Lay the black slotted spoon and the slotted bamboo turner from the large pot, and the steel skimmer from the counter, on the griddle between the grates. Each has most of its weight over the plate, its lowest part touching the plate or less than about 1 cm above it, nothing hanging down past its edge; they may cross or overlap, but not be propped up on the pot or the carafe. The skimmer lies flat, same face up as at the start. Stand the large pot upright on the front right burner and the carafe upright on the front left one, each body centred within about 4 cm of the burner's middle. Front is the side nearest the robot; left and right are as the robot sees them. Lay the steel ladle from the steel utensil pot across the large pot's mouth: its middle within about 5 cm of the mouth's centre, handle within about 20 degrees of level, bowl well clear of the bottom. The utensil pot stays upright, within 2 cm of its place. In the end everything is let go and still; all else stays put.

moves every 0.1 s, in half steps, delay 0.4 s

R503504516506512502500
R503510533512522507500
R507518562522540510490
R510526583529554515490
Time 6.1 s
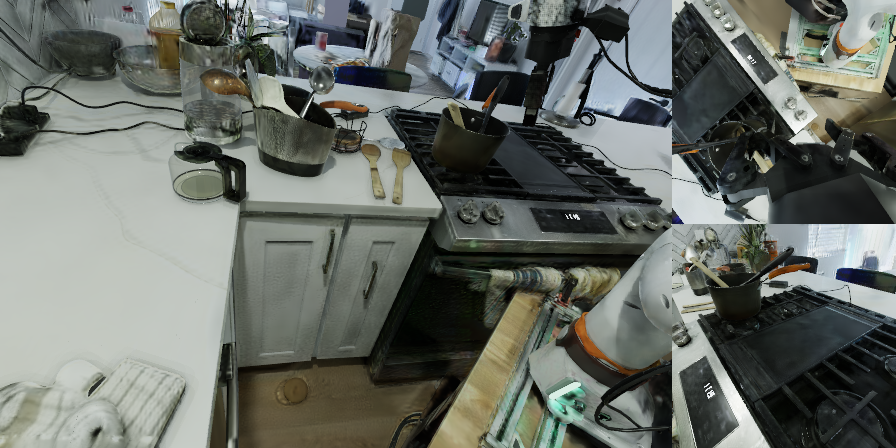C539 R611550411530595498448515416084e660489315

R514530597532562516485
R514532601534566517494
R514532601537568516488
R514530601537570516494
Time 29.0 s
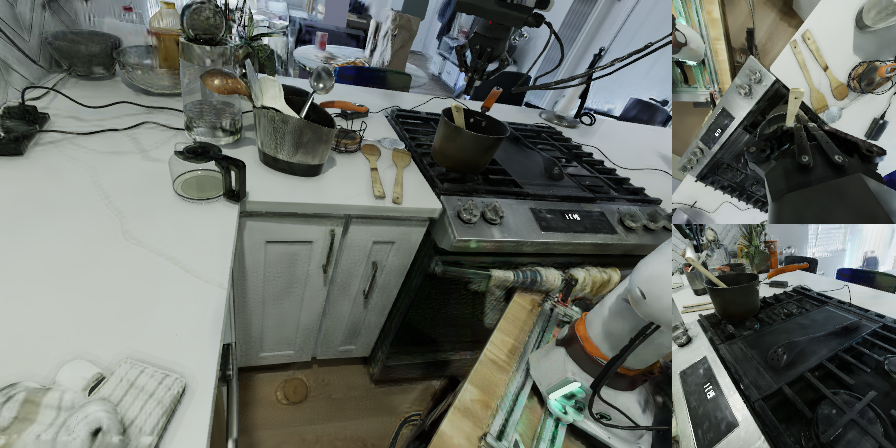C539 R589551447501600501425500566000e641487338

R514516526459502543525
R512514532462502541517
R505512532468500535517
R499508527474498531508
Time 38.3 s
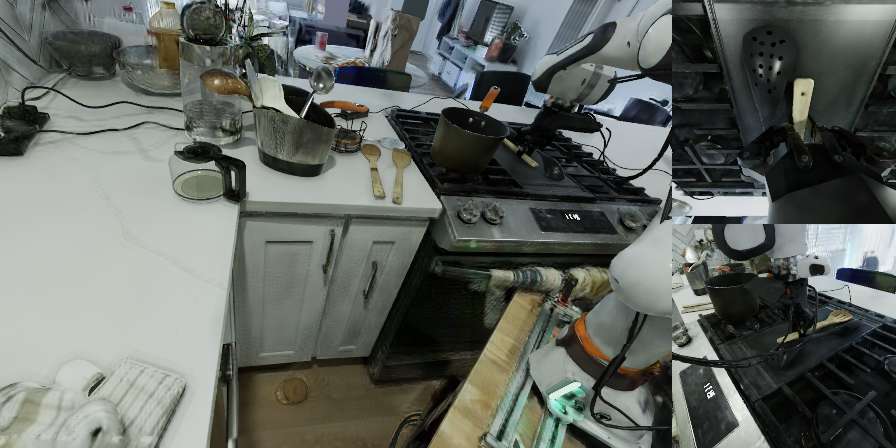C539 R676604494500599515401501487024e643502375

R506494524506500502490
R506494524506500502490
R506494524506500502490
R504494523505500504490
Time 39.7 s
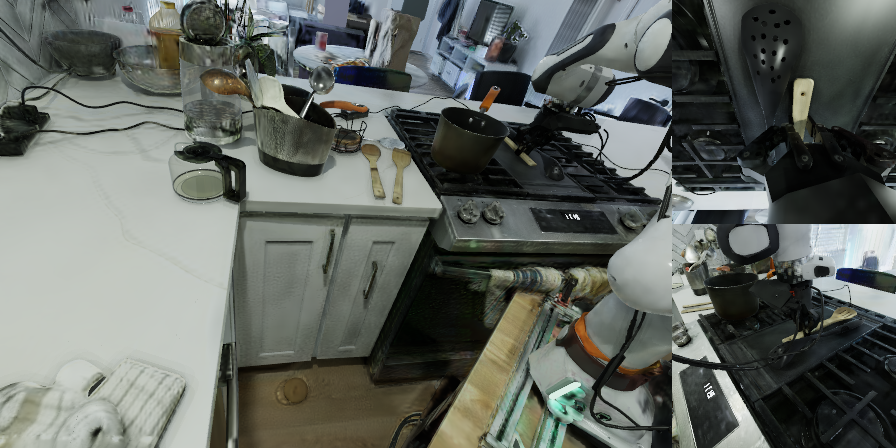C539 R677604498498598518401500487024e644503377

R498498495
R498498495
R499498496
R499498497
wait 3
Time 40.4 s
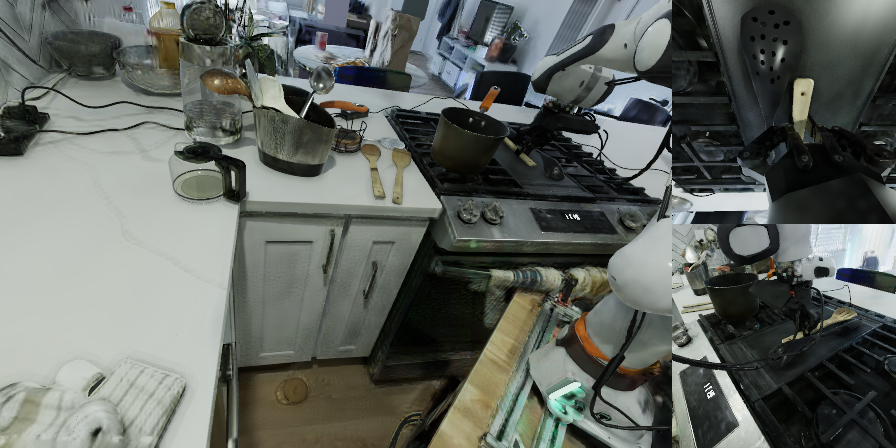C539 R677604497497598517401500487024e644503377

hold
R501498498500500500518
R501498498500500500518
R501498498500500500519
R501498498500500500512
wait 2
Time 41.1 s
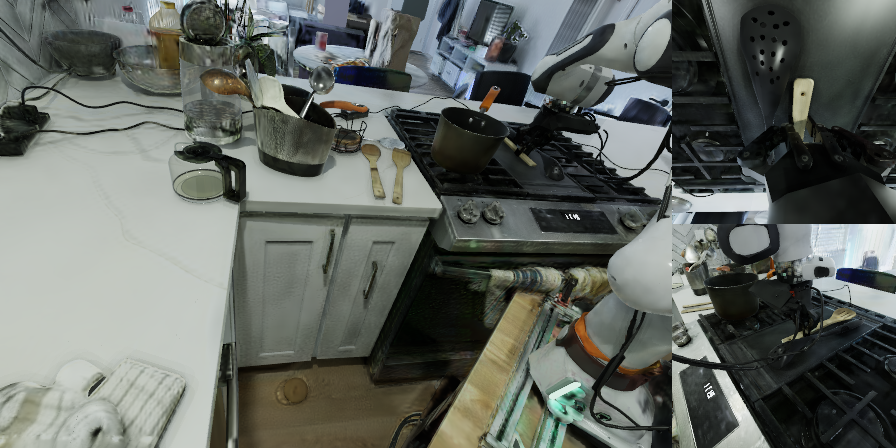C539 R677604497497598517401500487034e644503377

hold
hold
hold
hold
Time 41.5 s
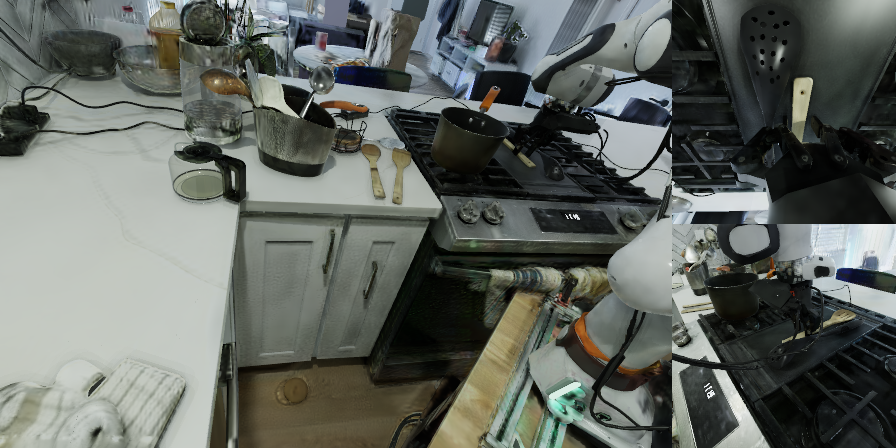C539 R677603497497598517401499487042e644502376

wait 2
R498472493
R496442488
R474400478496494494500
R453368472493492491500
R427354467490490488500
R410352465488490485500
R395372460489490483500
R388390457489492483500
R373424452490494486500
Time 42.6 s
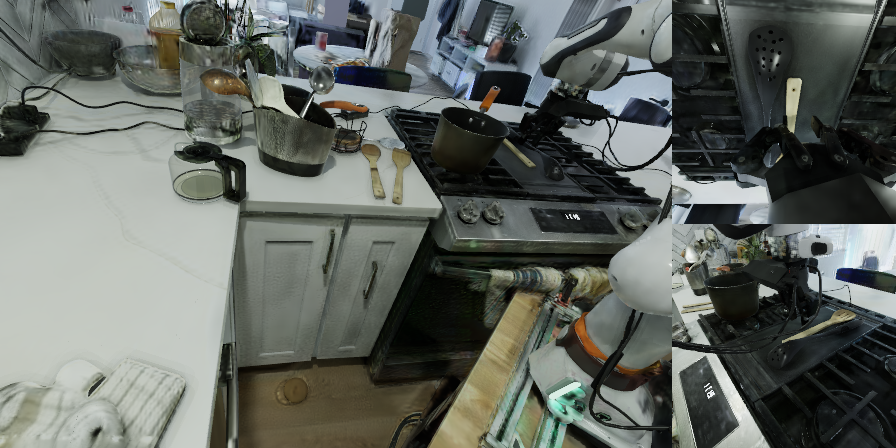C539 R671587494498599514402500482042e644498370

R364446448492496486500
R357474444494498487500
R352492440495500490500
R351506435497500490500
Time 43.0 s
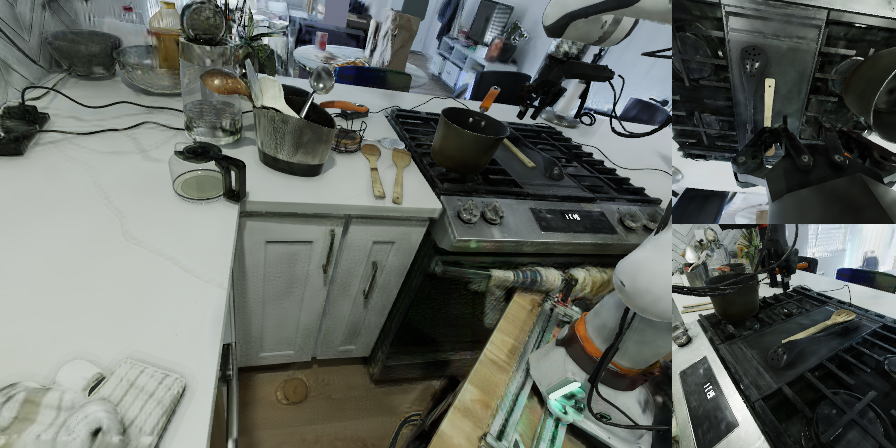C539 R654568487502600509403504475042e641494361

R353512431499500491500
R353512430499502491500
R354512428498502493500
R365510432500502494500
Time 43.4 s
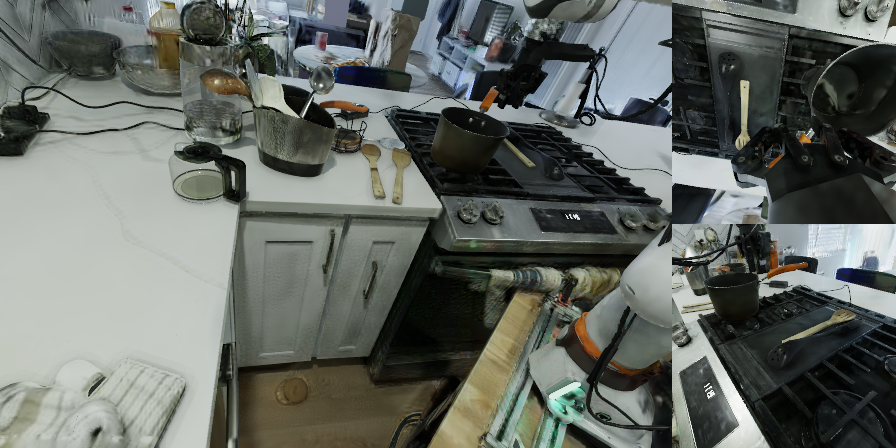C539 R630564479505600505404506472042e639491356

R377510440500502494500
R401510451501502492500
R419508460503502492500
R442508472503504492500
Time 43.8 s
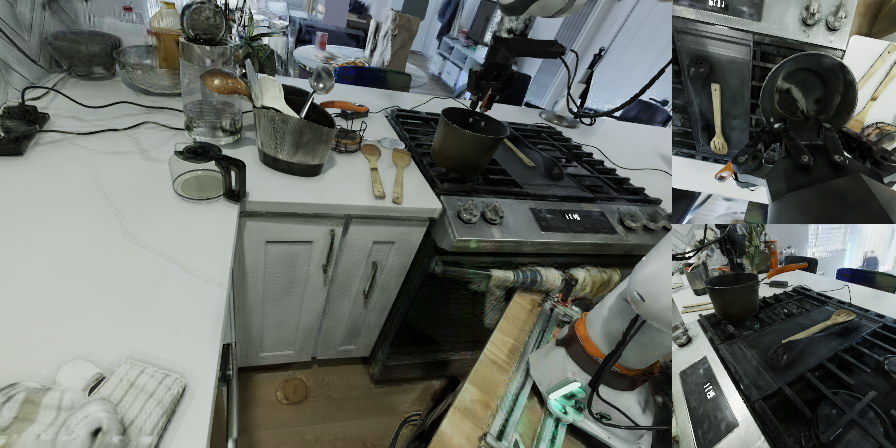C539 R604565467507600503405507470042e636490351

R458508480502504494500
R473506486502504494500
R481506493504504495500
R488506498504504495500
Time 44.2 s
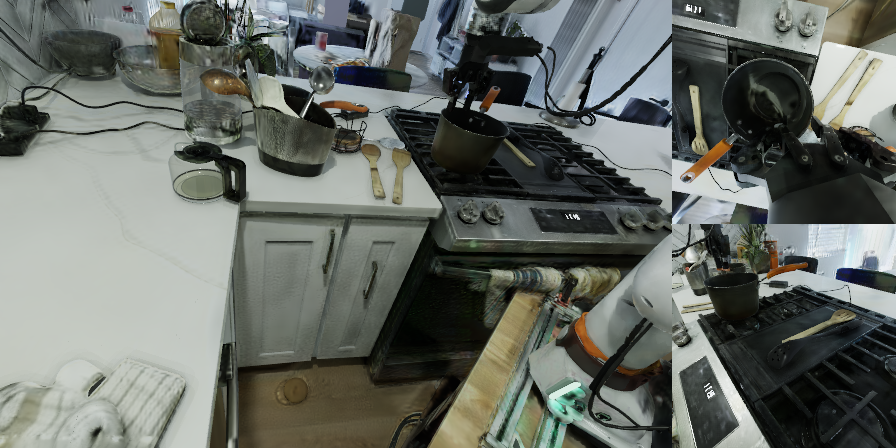C539 R591566461508600502405508469042e634490350

R494506500504504495500
R497504501504504495500
R499504502504504495500
R499504502504504495500
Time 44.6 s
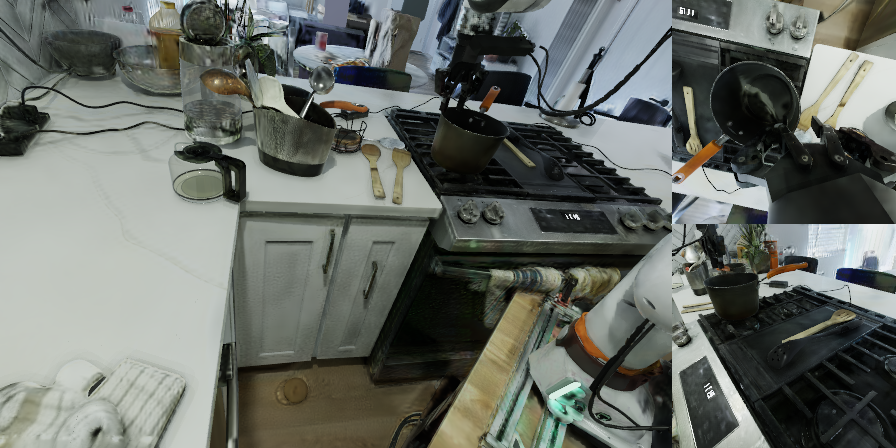C539 R588566459508600501405508469042e633490349

R499504502504504495500
R497506501
R497506501
R497504501
R499504504
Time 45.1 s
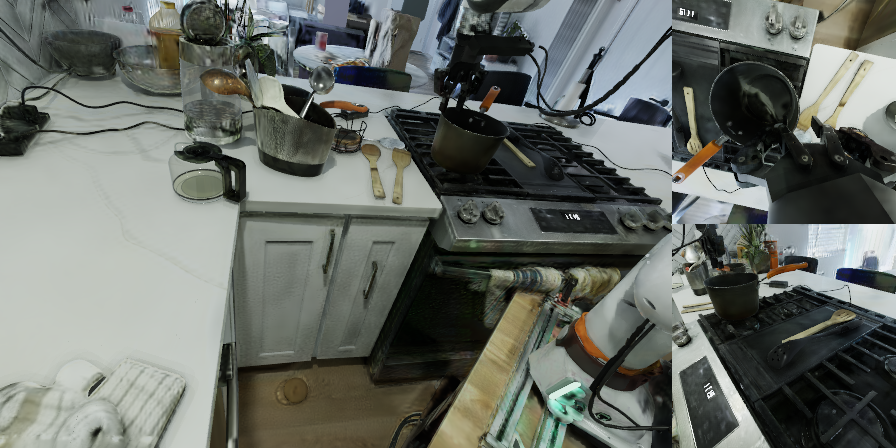C539 R588566459509600502405510470042e633490349

R501502504
R501502504
R501500504
R498500506
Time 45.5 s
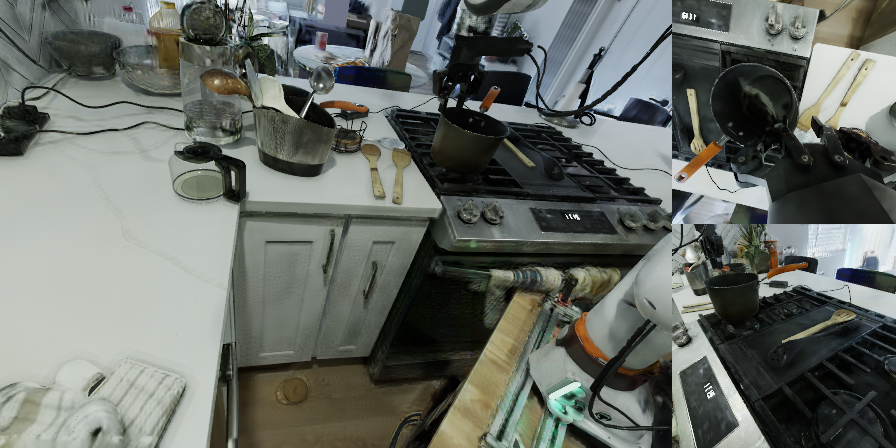C539 R588567459511599502405511471042e633490349

R501500504
hold
hold
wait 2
R503522499
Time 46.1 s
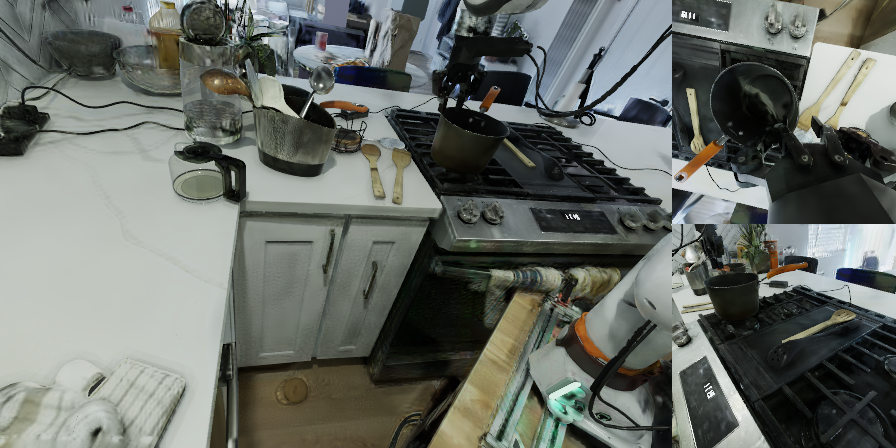C539 R587567459510599503405511471042e633490349

R503546497
R506562496
R508568496
R507556498
R506544502
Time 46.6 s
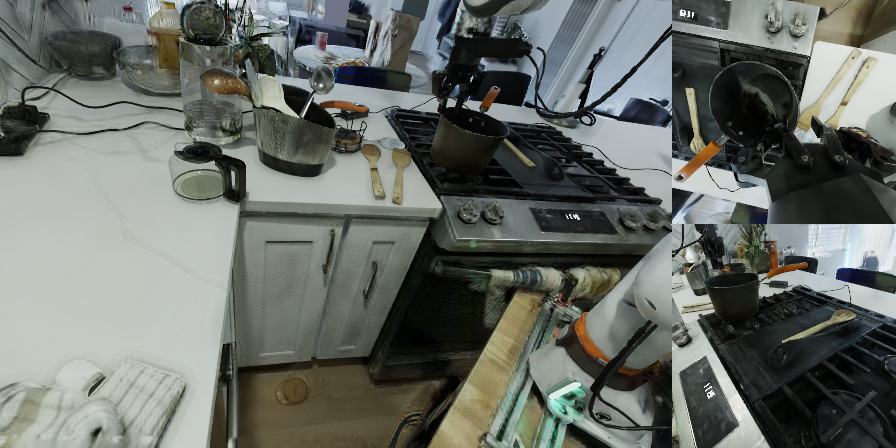C539 R587569459510599503405511471042e633490349

R503532503
R501524504
R500518506
R500514506
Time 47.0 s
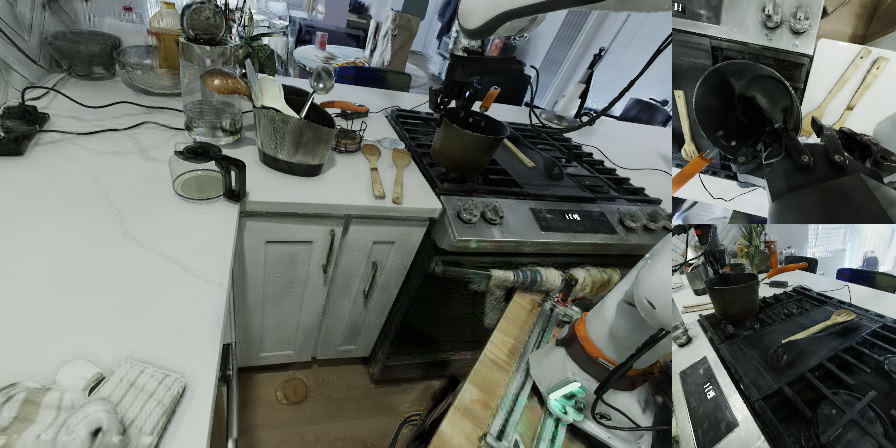C539 R588577458510599503405510470042e633490349

R500506506
R499502508
R499500508500500500460
R499502508500500500460
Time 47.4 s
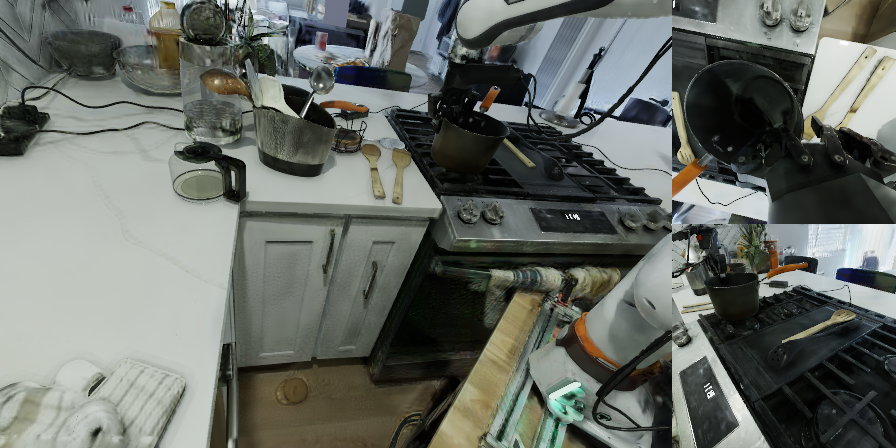C539 R589580458510599503405510470042e633490349

R499502508498500499460
R500502506498500499468
R500502506498500499477
R498502506498500499486
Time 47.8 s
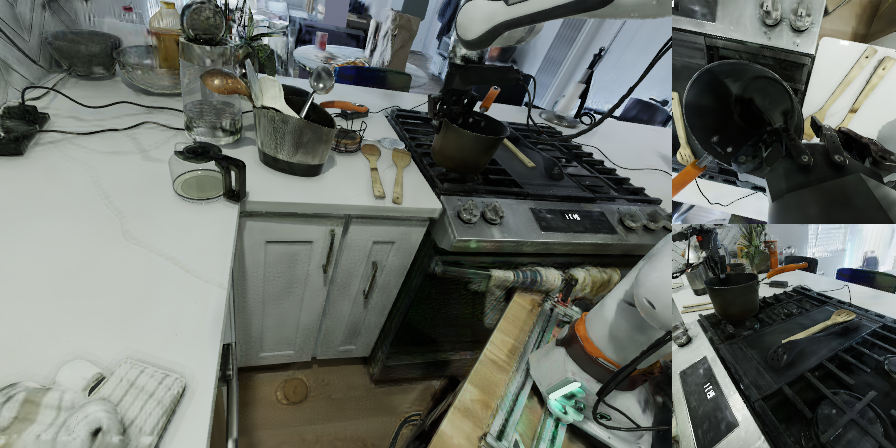C539 R589580458510599503405510470031e633490349

R498500506498500499494
R498500506
R498500506
R498500506
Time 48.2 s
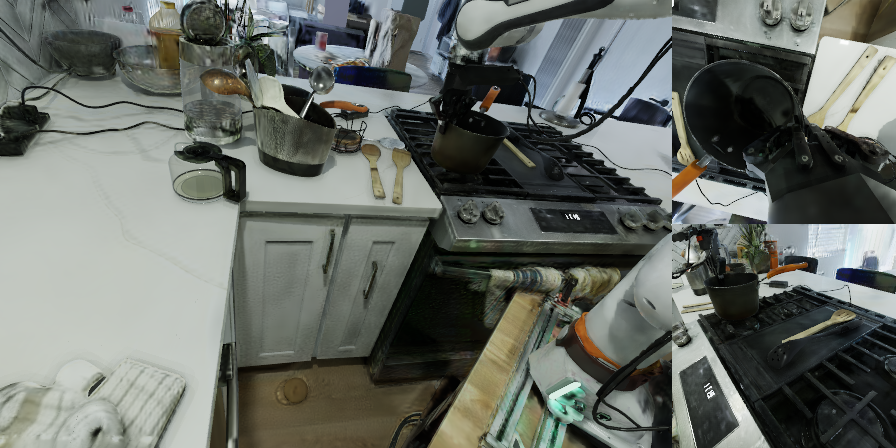C539 R589580458510599503405510470003e633490349

R499500504
hold
hold
hold
hold
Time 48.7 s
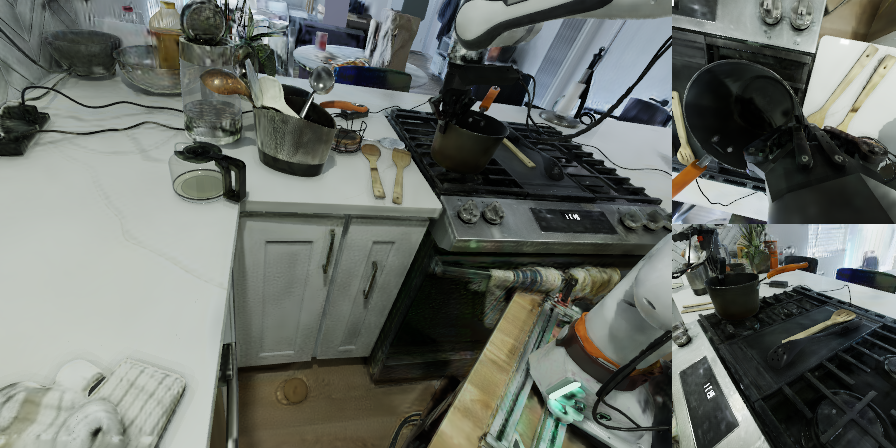C539 R589580459510599503405511470003e633490350

hold
hold
hold
R501470498
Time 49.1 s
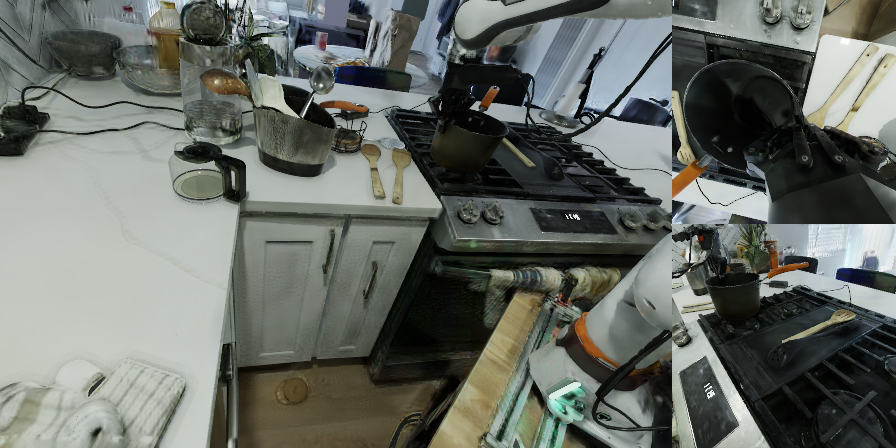C539 R589580459510599503405511470003e632491351

R501440498
R503404497501500498497
R506370500
R539354510507500498497
R571352515509498499497
R618380520509500499497
R651408519509500499497
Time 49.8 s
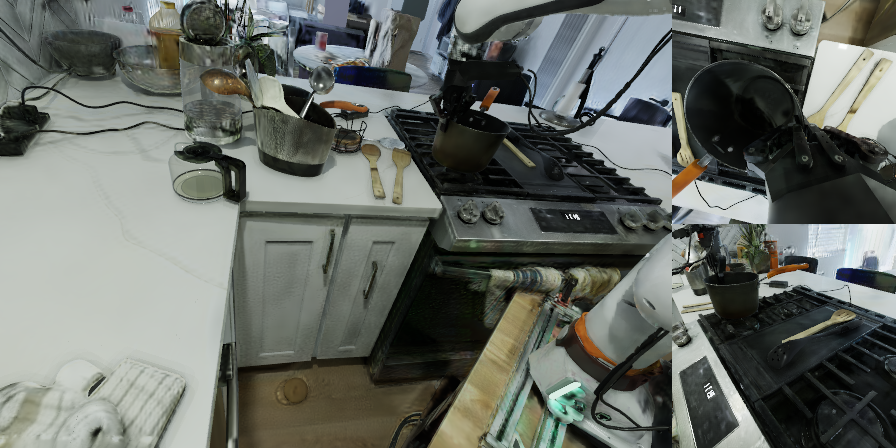C539 R589576458511599499405510470004e633491351

R668432517509500499497
R674446512510500497497
R672454507510498497497
R667458503511498498497
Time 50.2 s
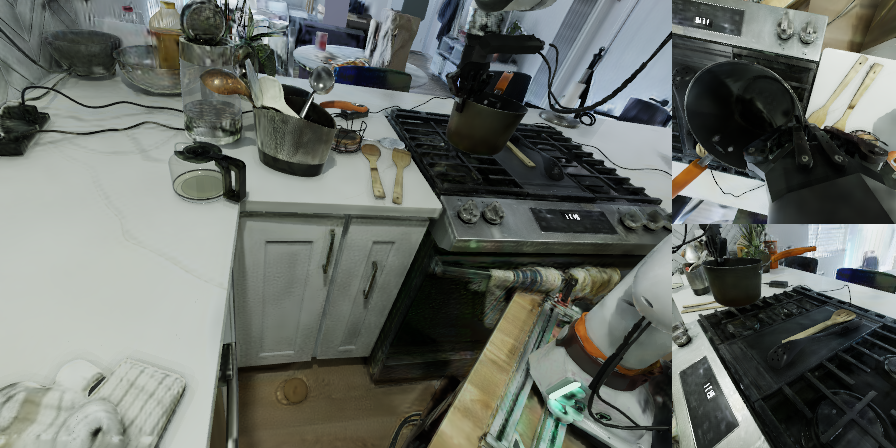C539 R601563462511599499405510470004e635490350

R664456506511496498496
R660456509514496497497
R661456514514496497497
R660456518516496497497
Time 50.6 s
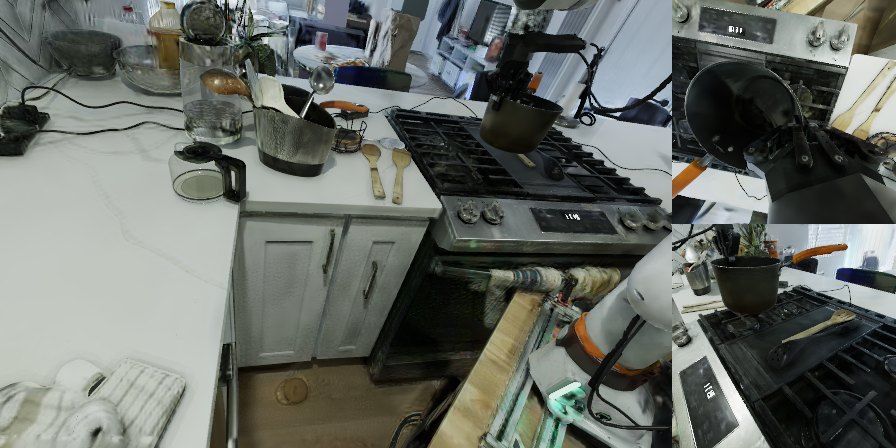C539 R630562465510599497405509471004e641489349

R660456522517496495496
R660456528517498495497
R660458535515498495496
R660458541515498495496
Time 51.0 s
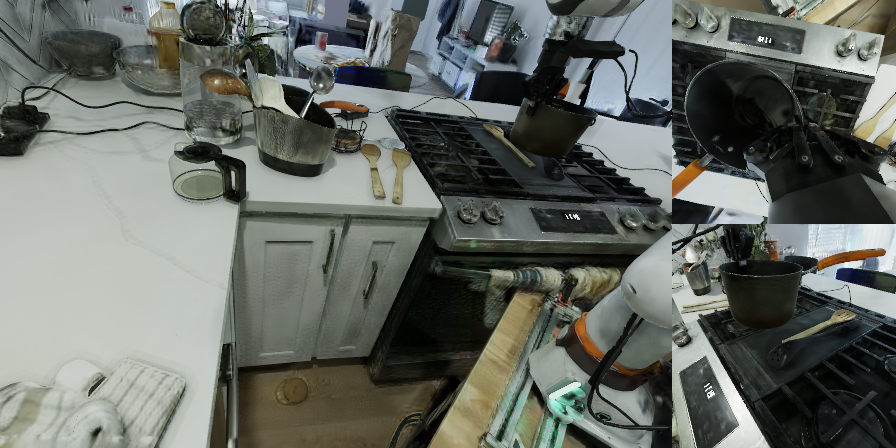C539 R652561466510599496405508471004e645489348

R659458549515498495496
R661456554515498495496
R662454557515498495496
R666454558513498494496
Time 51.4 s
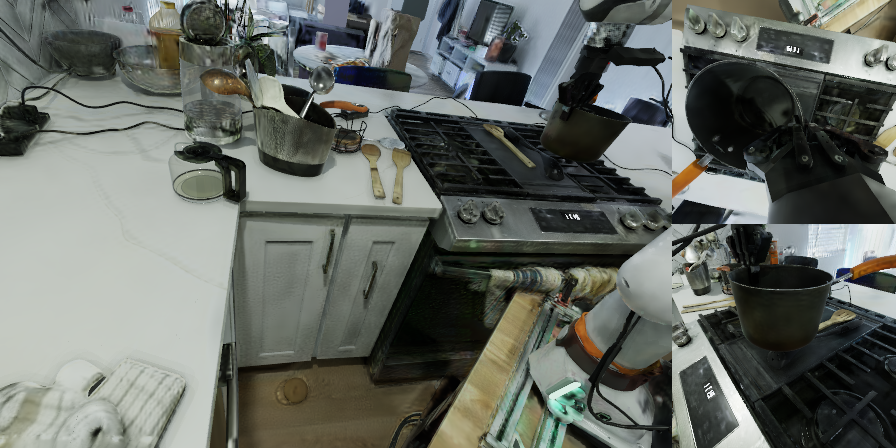C539 R680561466509600497405508470004e648490351

R652474557514498492496
R638494553512498491496
R594522547510500491496
R559542543512500491496
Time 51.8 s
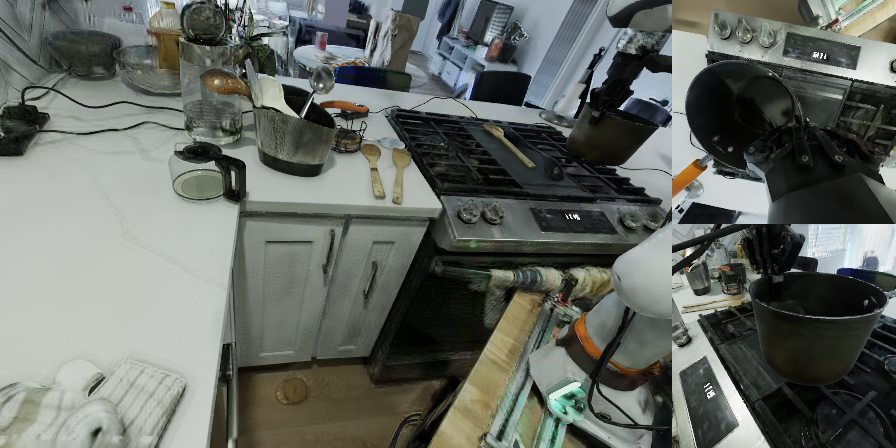C539 R703561469508600498405507470004e650493360

R530546541514500492496
R513542535515498493496
R507526528515498493496
R505512521515500493496
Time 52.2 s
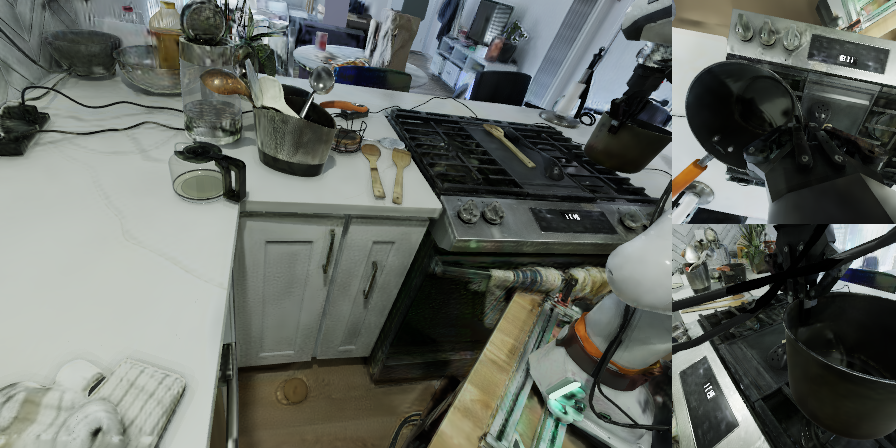C539 R716569471508600497405507470004e652497367

R502502518515500495497
R498506512512500496497
R495510509511500498497
R494514506511500500497
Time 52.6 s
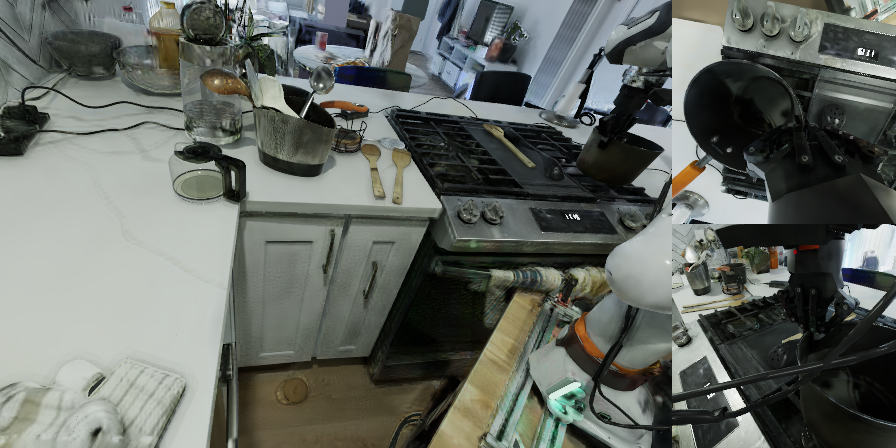C539 R718579474510599498405509470003e652499372

R492512504509500499497
R490510503509500499497
R491510501509500499497
R491510501509500499497
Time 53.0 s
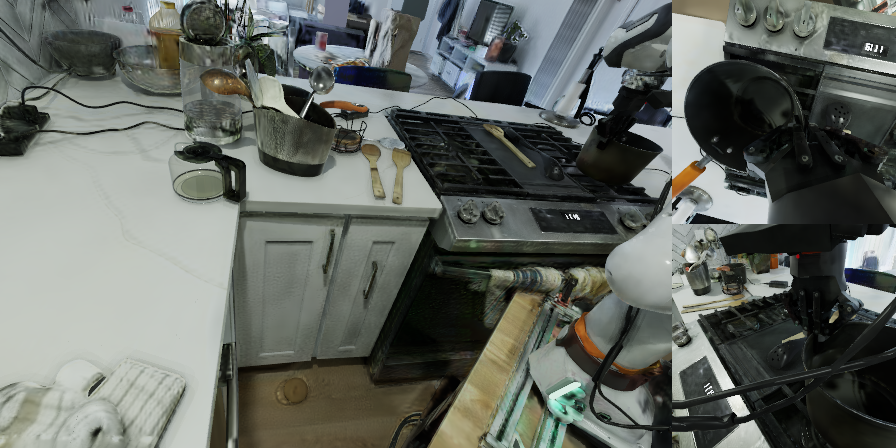C539 R719580475511599500405511470003e652499372

R491510501508500501497
R491510501508500501497
R491510501508500501497
R491510501508500501497
R491510501506500500497
R490510503506500500497
R489510502506500500497
R489510502506500500497
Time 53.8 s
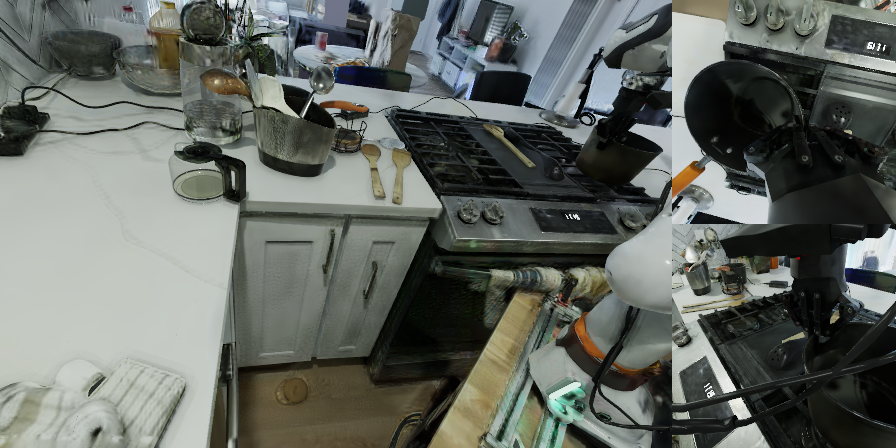C539 R719580475511599500405511470003e652499371

R489510502506500500527
R489510502506500500527
R489510500506500500526
R491502497504500501517
R493492495504502501509
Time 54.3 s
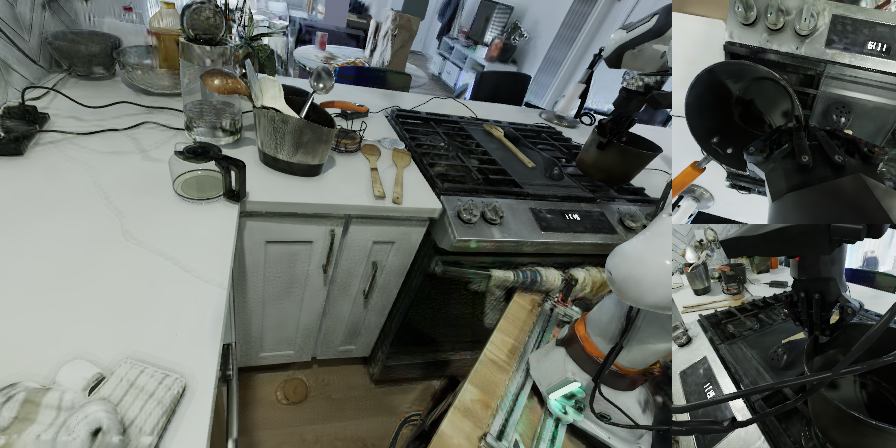C539 R719580475511599501405511470004e652499371

R496486494
R498486495
R499492496
hold
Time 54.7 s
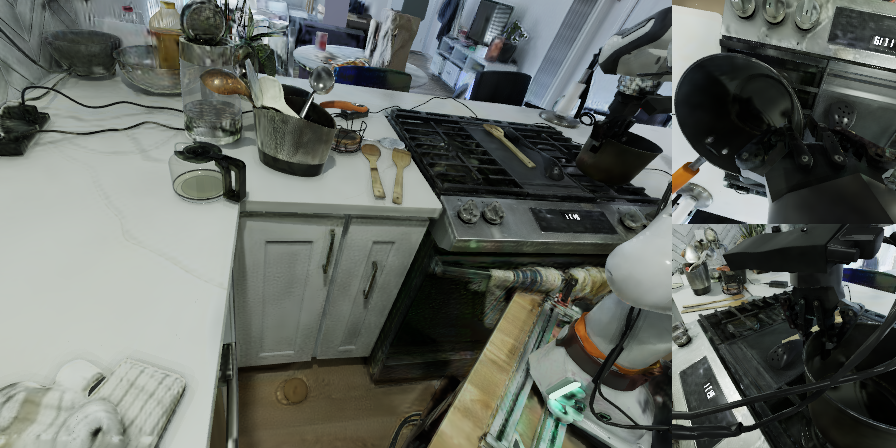C539 R718583476512599503406512469030e651499371

R500504500
R502506501
R504504501
R506502502
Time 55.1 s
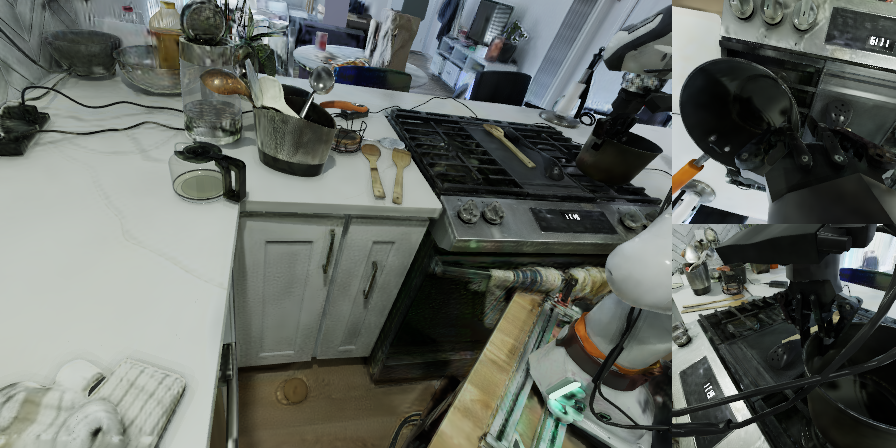C539 R718580475511599504405511470030e652497369

R504468501
R498434499
R461406503498492499500
R422388504497482503500
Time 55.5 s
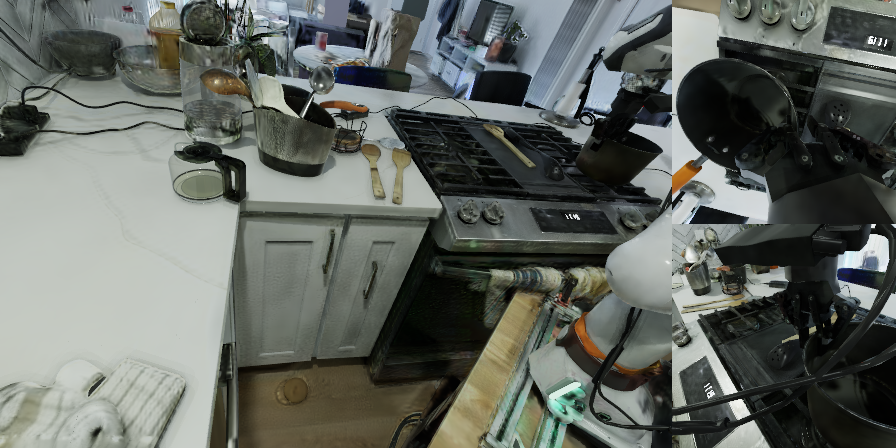C539 R717581475510599504405511470030e651497368

R371420508496470505500
R338460513495462507500
R321498513494454506500
R318522510493450508500
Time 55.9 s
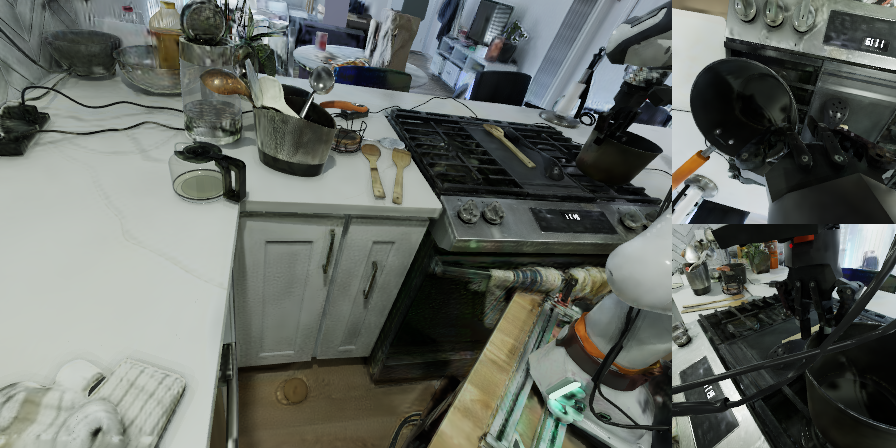C539 R712571477512599505407513466030e650496366

R321532507493448508500
R327530507495448507500
R330526510497448508500
R331524513499448508500
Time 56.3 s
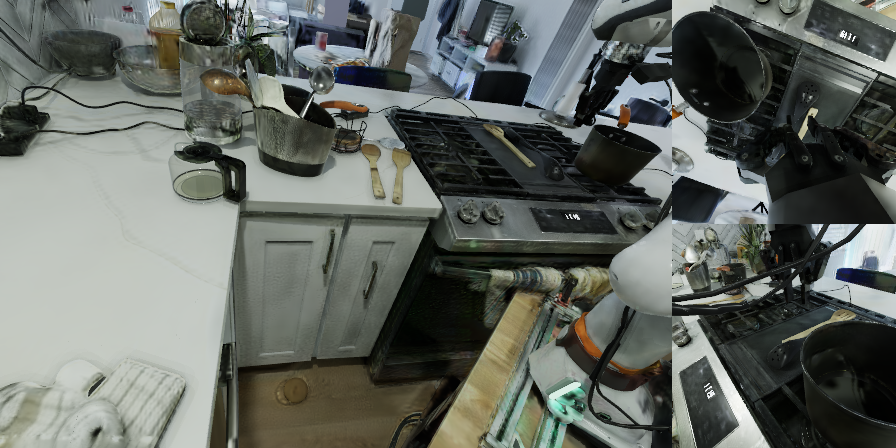C539 R688568481508599506414510450030e647494362

R330524517499448508500
R329526519498448510500
R328528522498450510500
R328530529498450510500
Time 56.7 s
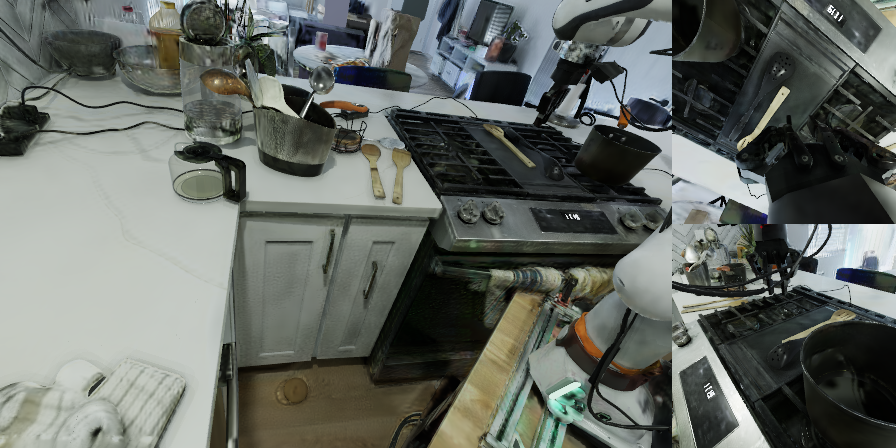C539 R657573484504600505431506428030e642493361

R329534536498450510500
R329534544498448510500
R327532548498448510500
R326532551498448510500
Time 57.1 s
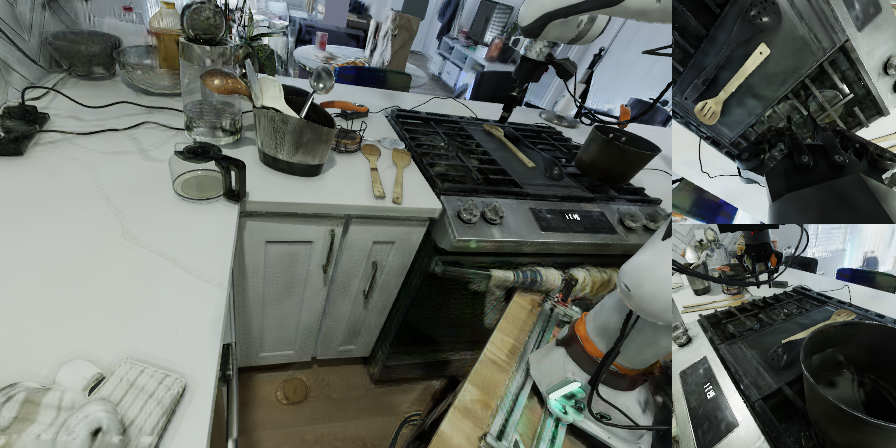C539 R633576484500600505448504415030e638494362

R325534553497450509500
R323536553497452509500
R324544551495456507500
R325550549494460506500
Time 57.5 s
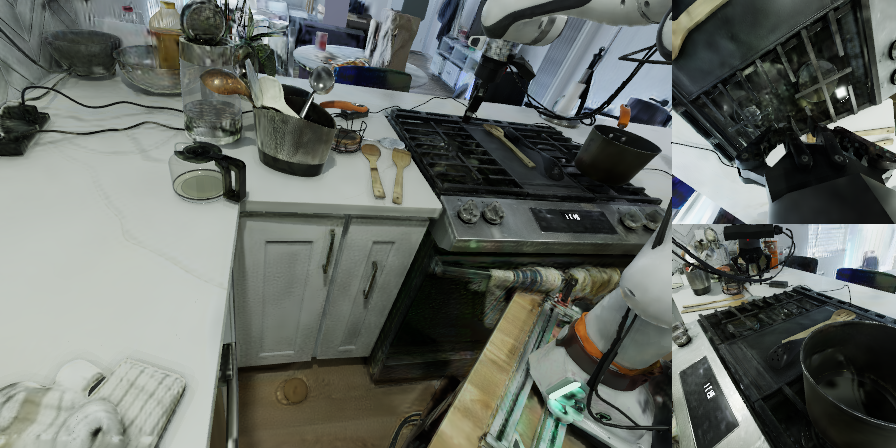C539 R603581487495600504473502404030e630499368

R334558546494468506500
R341564544494476504500
R367562539492484504500
R387560535493492502500
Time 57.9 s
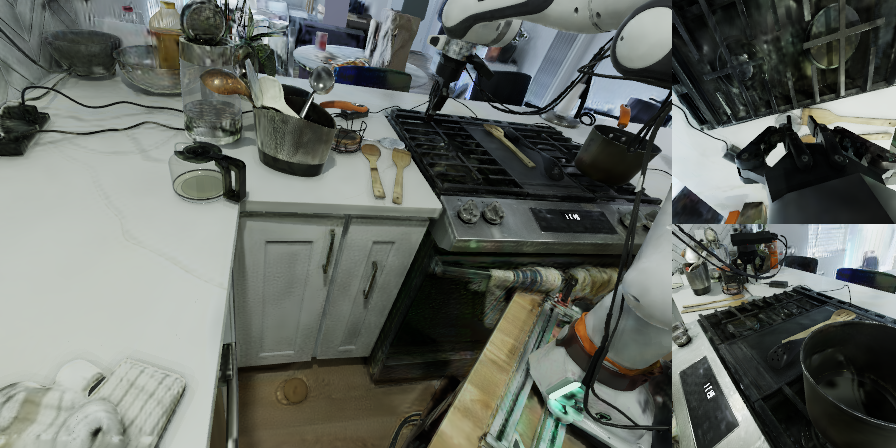C539 R576586492492600503493503400030e622507377

R416546531493496502500
R435536527495498502500
R456526520495500502500
R469518514495500502500
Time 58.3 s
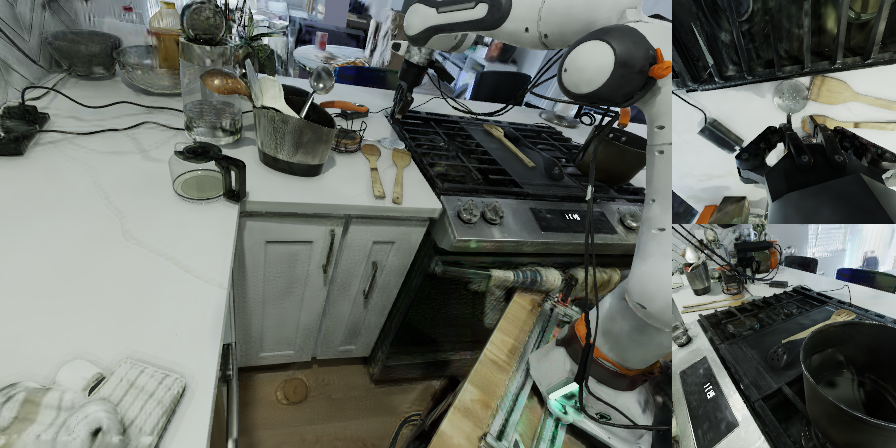C539 R558594495491600502500502400030e615517384

R479512510495500502500
R487508506493500502500
R491508501493500502500
R494508500493498502500
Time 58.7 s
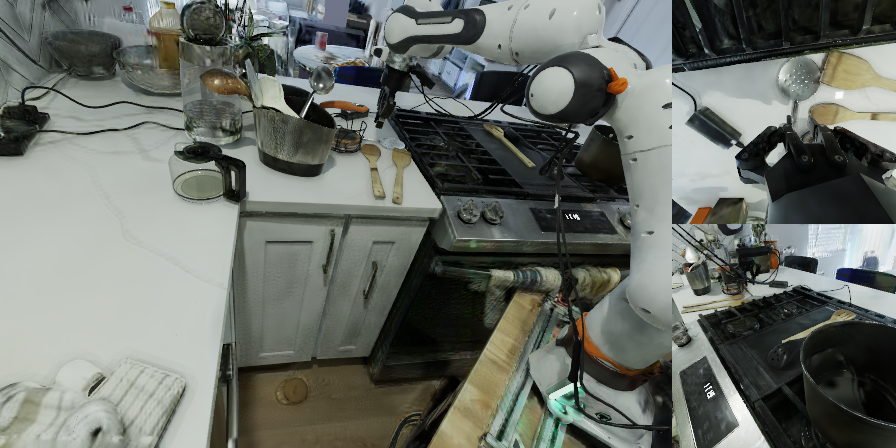C539 R550598498491600502501502400030e611526388

R496508501493498502500
R496508499493498502500
R495506502
R497502508
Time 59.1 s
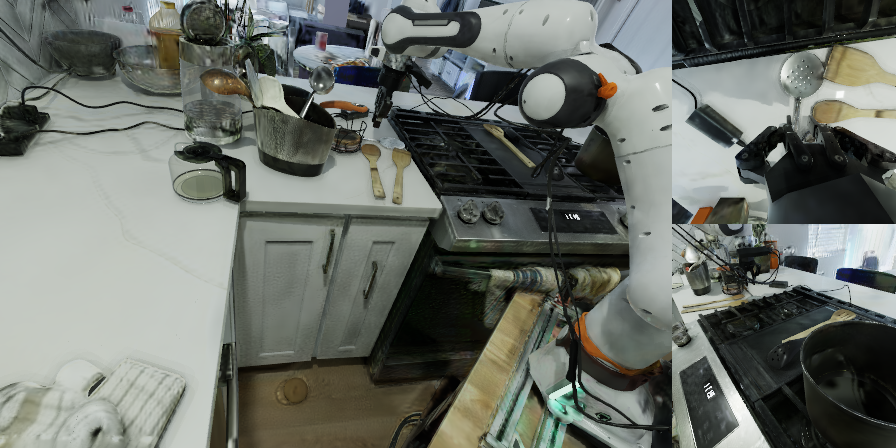C539 R549598498491600502500502400030e610528390

R497496508
R501492504
R499492502
R501494498
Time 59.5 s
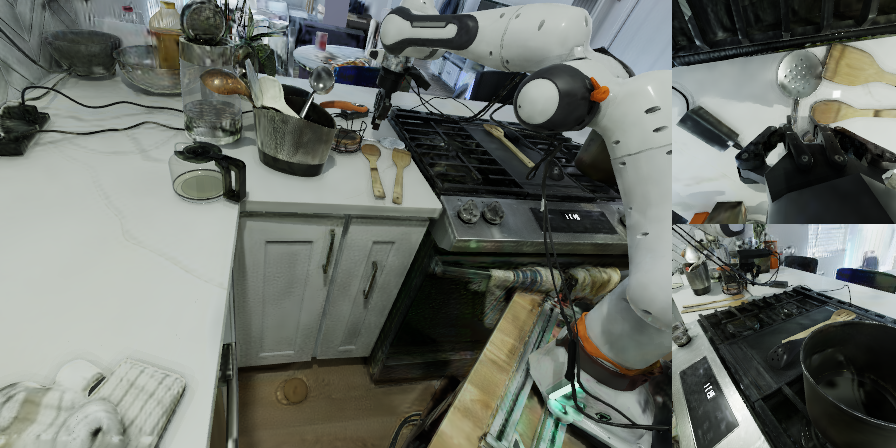C539 R549600498491600499500499400030e609530391

hold
hold
R503502497
R503502497
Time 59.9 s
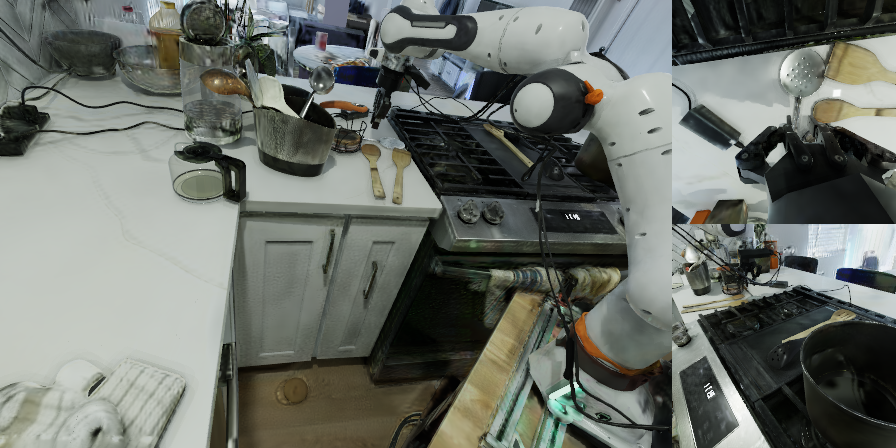C539 R548599499490599499501499400030e609532392

R503502497
R503502497
R501502496
R501502496
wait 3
R499496497
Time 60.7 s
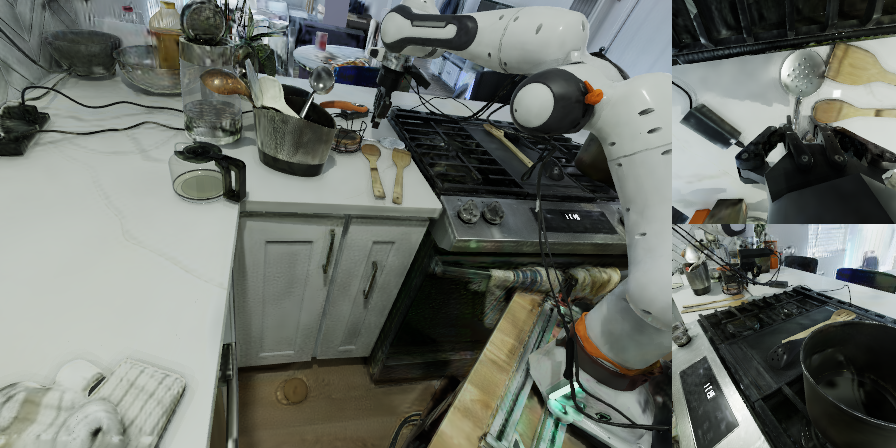C539 R549599499490600499501499400030e609532392

R500496500
R500496500
R500496500
hold
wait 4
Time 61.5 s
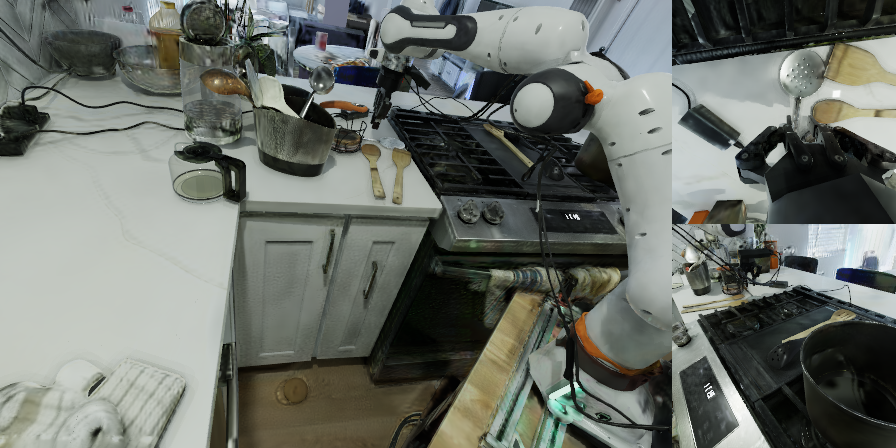C539 R549599498490600499501499400030e609532391

hold
R501522498501508503500
R503544497501514503500
R503560497500514500500
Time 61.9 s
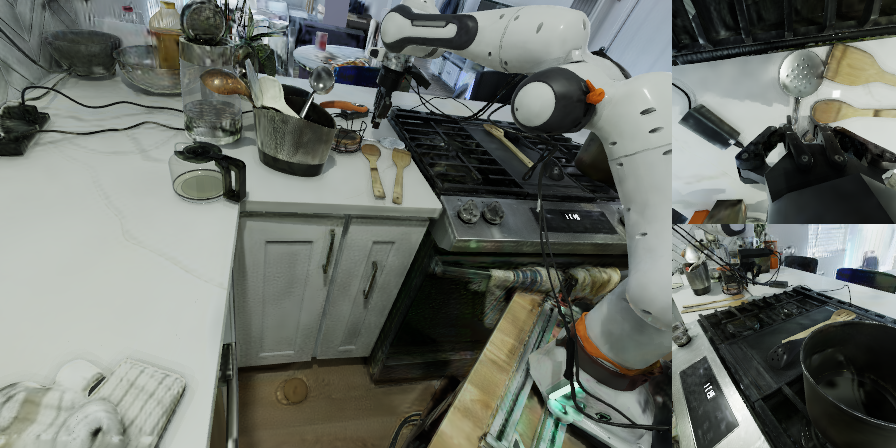C539 R549599498490600499501499400030e609531391

R502566494500512500500
R498552495500508500500
R494540498500508500500
R496524501500506500500
R495514502
